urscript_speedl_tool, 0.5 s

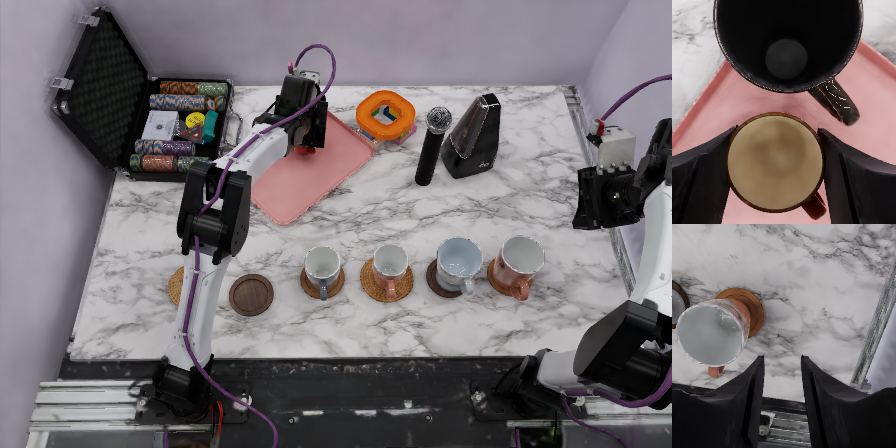R 438 749 436, -11 87 48, 98 1 19, 30. L -75 906 758, 11 67 74, 99 0 -16, 64. Camera 947, 0 87 49, 100 0 0

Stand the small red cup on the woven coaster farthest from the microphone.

speedl(in_tool([0.000, 0.000, 0.000, 0.00, 0.00, 0.00]), a=5) # right
rq_move(163) # right
speedl(in_tool([0.076, 0.000, -0.066, 0.00, 0.01, -0.01]), a=5) # left
rq_move(185) # left
